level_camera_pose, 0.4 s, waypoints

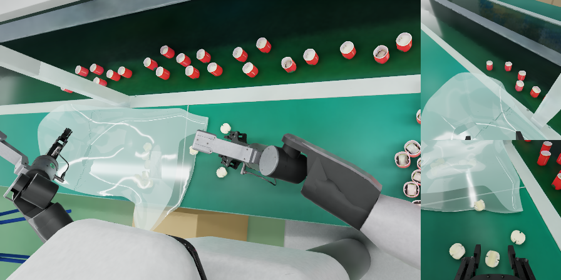R -413 812 168, -75 59 29, 36 0 93, 41. L -858 661 198, -52 64 57, 74 0 67, 70. Camera 866, -48 85 20, 87 49 0
R397703292425559529536500593041 L285665300448564557574500567070

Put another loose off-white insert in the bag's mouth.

R397709292425559529536500593042
